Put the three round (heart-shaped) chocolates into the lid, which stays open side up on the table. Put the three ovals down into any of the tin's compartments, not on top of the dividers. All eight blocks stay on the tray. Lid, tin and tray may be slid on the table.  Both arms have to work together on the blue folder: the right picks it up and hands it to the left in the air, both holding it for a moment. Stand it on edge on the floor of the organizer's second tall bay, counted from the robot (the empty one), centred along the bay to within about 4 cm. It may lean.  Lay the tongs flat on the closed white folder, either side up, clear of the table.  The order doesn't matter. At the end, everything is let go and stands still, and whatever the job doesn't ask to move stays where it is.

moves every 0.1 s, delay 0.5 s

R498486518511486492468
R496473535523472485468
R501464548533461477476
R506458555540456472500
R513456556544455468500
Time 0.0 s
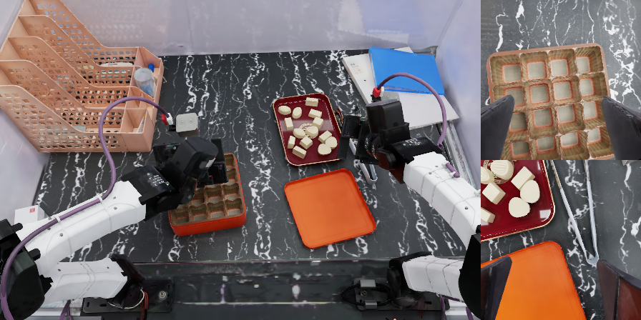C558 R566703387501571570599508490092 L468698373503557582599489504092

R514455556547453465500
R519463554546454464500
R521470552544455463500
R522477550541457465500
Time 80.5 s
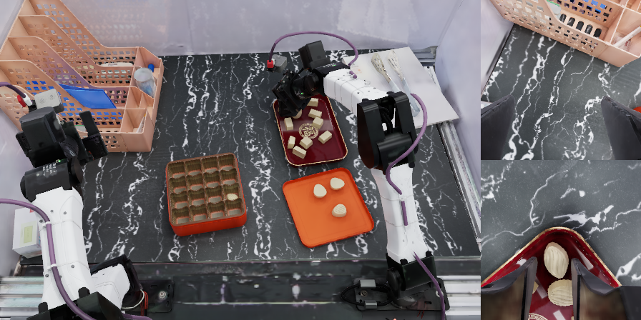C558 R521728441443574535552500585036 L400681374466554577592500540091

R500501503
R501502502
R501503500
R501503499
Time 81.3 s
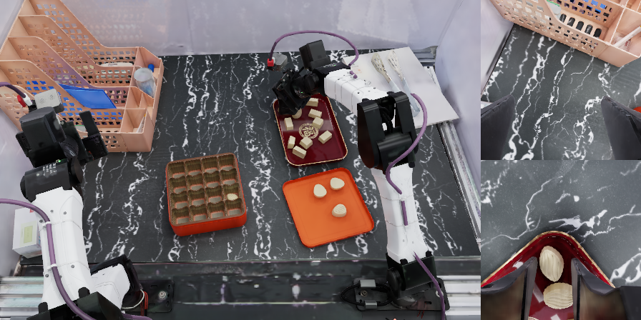C558 R521727442442573537552498585036 L400681374466554577592500540091

R501503497
R500502498
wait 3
R500499500500500499476
R500499500500500499476
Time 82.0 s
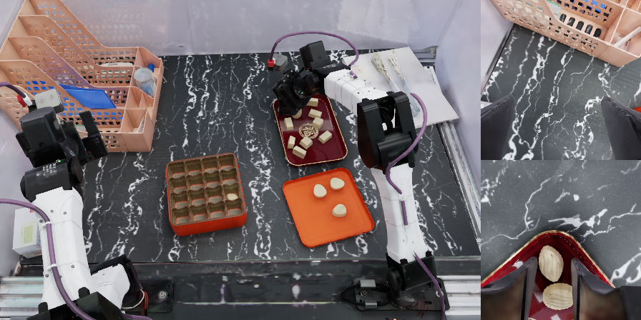C558 R521728442442573537553499585036 L400681374466554577592500540091

R500499500500500499483
R500499500500500500488
R501499500500500500488
R501499500499500500488
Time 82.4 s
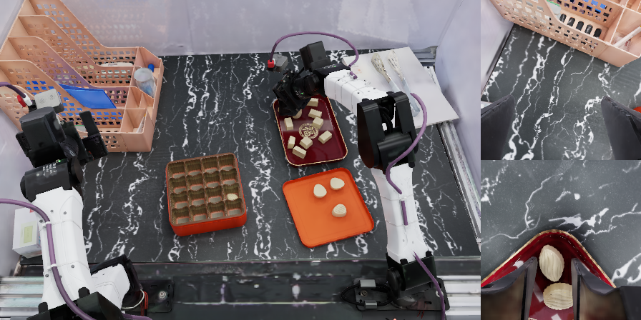C558 R521728442442573537553499585033 L400681374466554577592500540091

R502487499500501500490
R503473497502502500490
R502456494503507499490
R501439489504511499490
R485436468501512497490
R468441449497512495490
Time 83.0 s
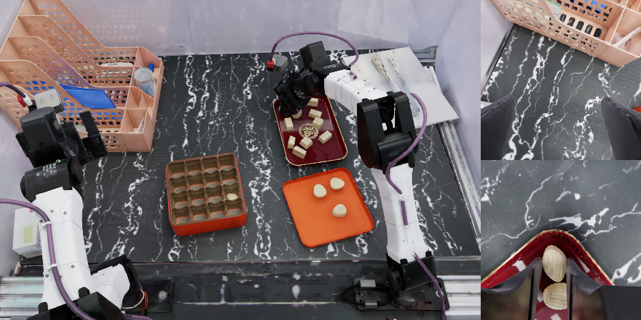C558 R521728442442573536552499585026 L400681374466554577592500540091

R453456431493511494490
R448471422489511493490
R453480424489513492490
R459478432491516493490
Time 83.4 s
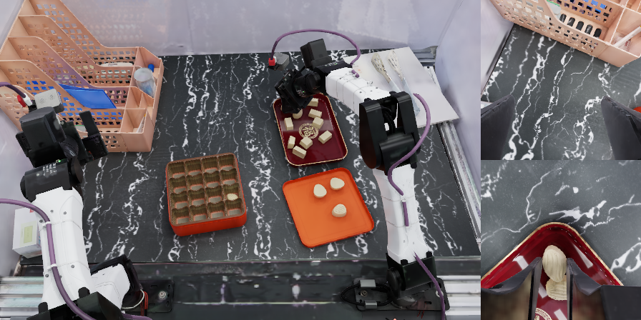C558 R523724441446575538556498583026 L400681374466554577592500540091

R458478438494515494490
R455478440497513496490
R453479447500509499490
R452480455503506502490
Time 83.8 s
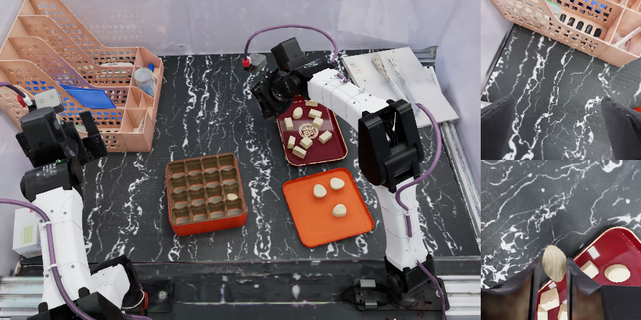C558 R506711422451579536559499581026 L400681374466554577592500540091

R469488471503506502490
R485496484503506501490
R497496498503507501490
R503496504503507500490
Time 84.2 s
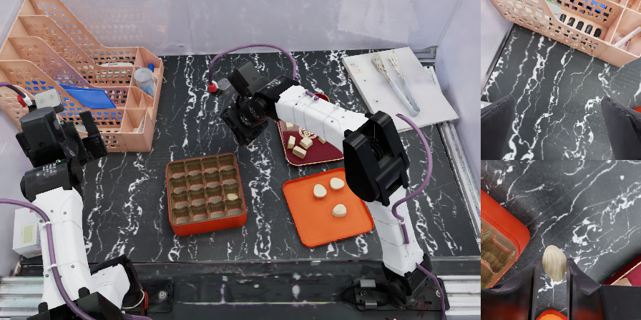C558 R490712400461587530563501578026 L400681374466554577592500540091

R503495506503506501490
R502494505503505501490
R502494505503504501490
R502494505503504501490
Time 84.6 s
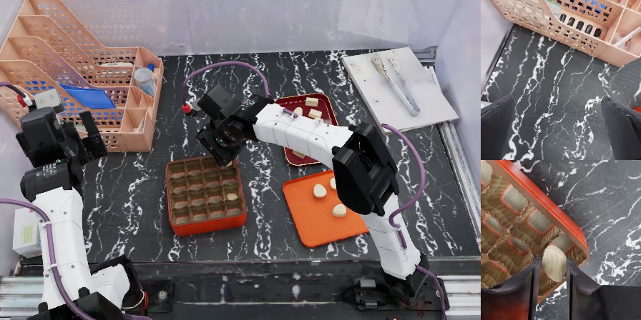C558 R479712387461587529561501579026 L400681374466554577592500540091

R502494505503504501490
R501494503502503501490
R500493502
R499492501
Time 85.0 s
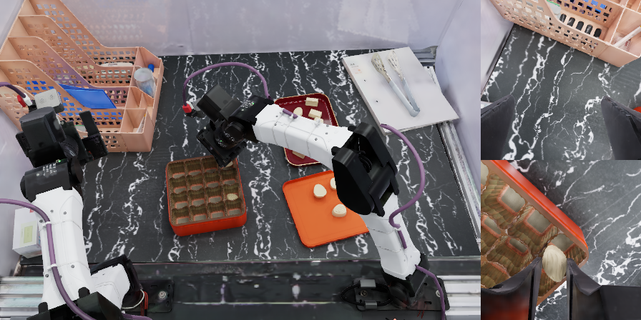C558 R480713387462588530563501578026 L400681374466554577592500540091

R499492501
R499493500
R499493500
R499495500
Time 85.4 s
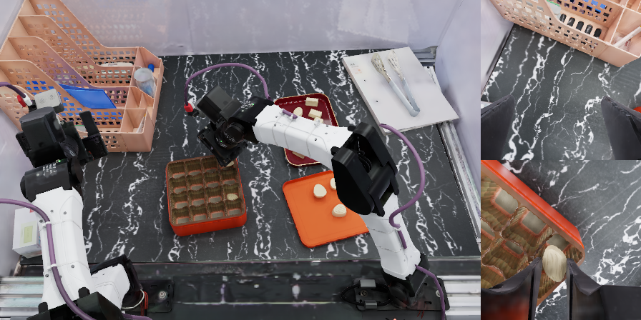C558 R481713388464588532566499575026 L400681374466554577592500540091

R499498500
hold
hold
hold
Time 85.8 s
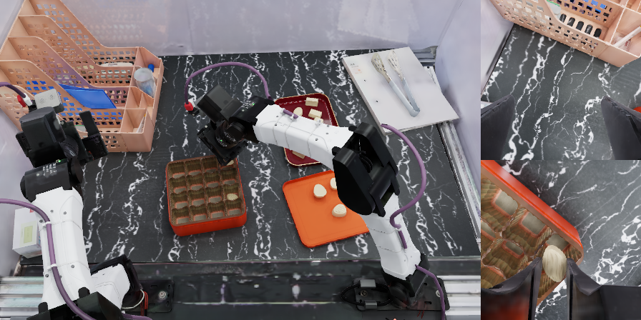C558 R480712388463587533566499575026 L400681374466554577592500540091

R500506501
R500511502499499499490
R500516502498499498490
R501520501497499497490
R501524501497499496490
R501528501496499496490
R502528501496499496490
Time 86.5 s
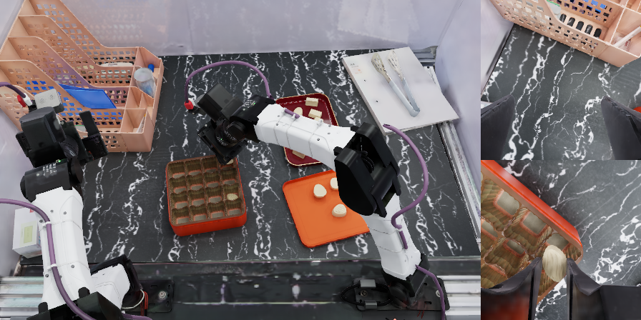C558 R480711388463587534566499575026 L400681374466554577592500540091

R501527501496499496490
R502524501497499496514
R501522501497499497500
R501522501497499497500
R501522500497499497492
R502520500497499497491
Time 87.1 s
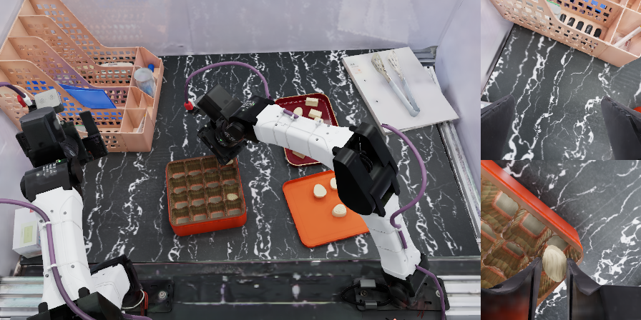C558 R480712388463587533566499575026 L400681374466554577592500540091

R502514499498499497492
R501514497497499497500
R501514496497499497500
R501513496497499498500
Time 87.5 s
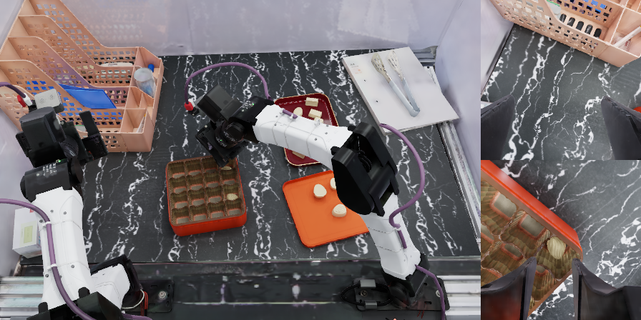C558 R480714389464587533566499575037 L400681374466554577592500540091

R502503496499499499500
R502492496500499501500
R501479498502501504500
R500466501505504506500
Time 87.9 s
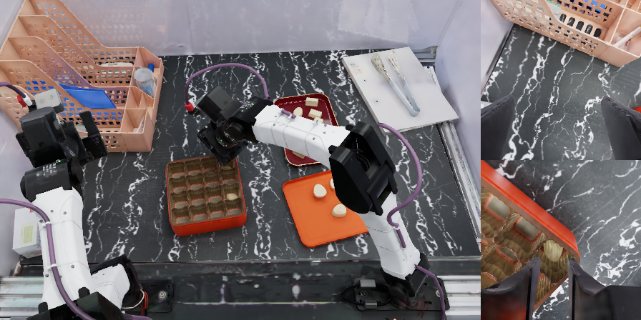C558 R480715390464587533566499575029 L400681374466554577592500540091

R508459511508511509500
R516453522510519511500
R534456538512530511500
R548464552513539510500
R559477559512545508507
R564487560511547507507
R565492558511547507506
R565495556511547507500
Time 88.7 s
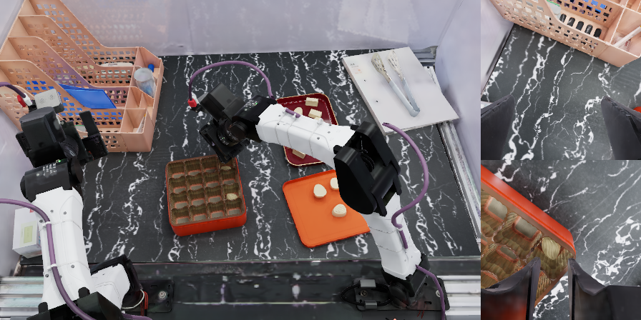C558 R482711392464585538571499570029 L400681374466554577592500540091

R565499555511547506500
R565504554510548505500
R561512553508544503500
R557512553508541502500
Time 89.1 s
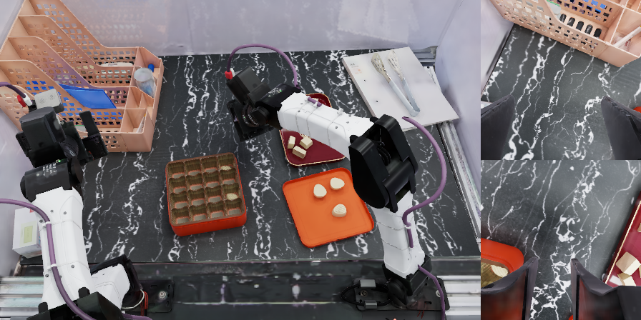C558 R499710408479581555593498538035 L400681374466554577592500540091

R544501547509532502500
R534492538509525502500
R520486522507516501500
R511485511505511500500
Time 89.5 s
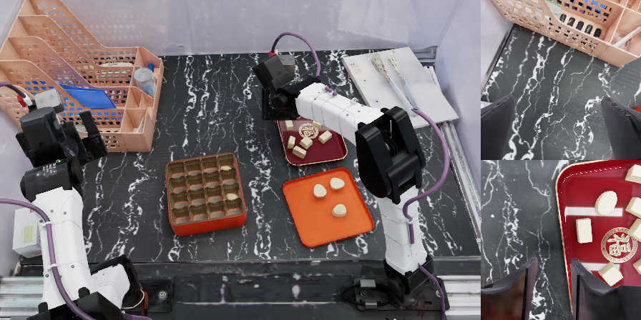C558 R516711422498576565600501501036 L400681374466554577592500540091

R506486504504507499500
R504488501503505498500
R504489501503504498500
R504489501502504498500
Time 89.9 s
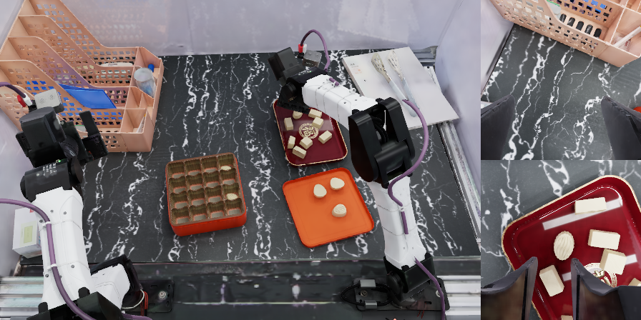C558 R531719437518574564595503469036 L400681374466554577592500540091

R503489501502503498500
R501491501502502499500
R500496499
R499499497
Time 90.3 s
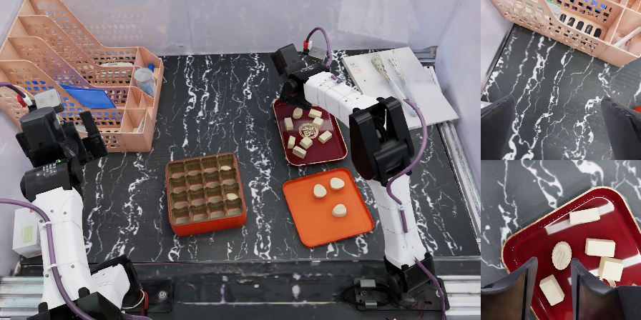C558 R533718439522573565593506463036 L400681374466554577592500540091

R499500498
R499500498
hold
hold
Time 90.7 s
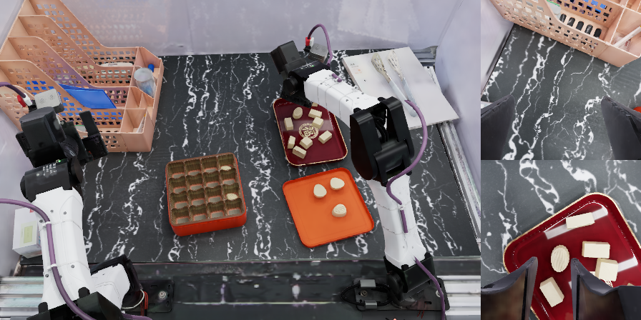C558 R534716440524571566592505460036 L400681374466554577592500540091

R500509498498500499500
R500519497496500498500
R500527497495500498500
R500535498494500497500
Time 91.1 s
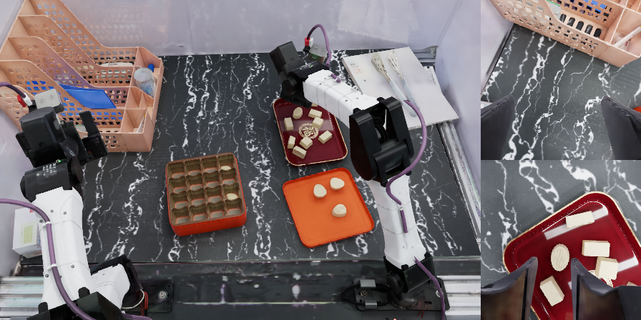C558 R534716440525571566592505460036 L400681374466554577592500540091

R501536498494500497500
R501532498495500498500
R500523499497500499500
R500517500
R499515500
R499515500
R500515500
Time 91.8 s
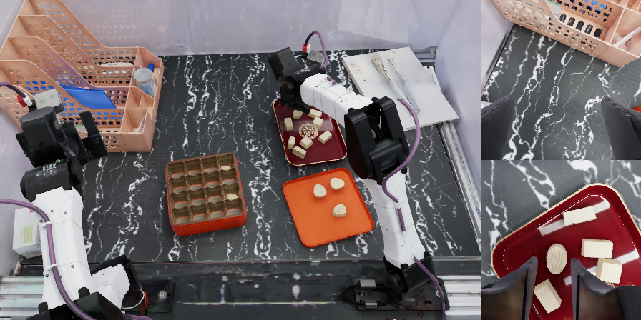C558 R534722439527573563592501460036 L400681374466554577592500540091

R500515500
R500514499
R500513499
R500508499
R499502501
R499498502
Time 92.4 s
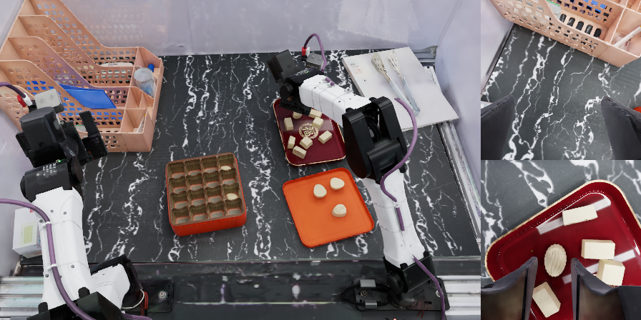C558 R534724439527574562592500460036 L400681374466554577592500540091

R499497501
R499498501
R499498500
R499498500
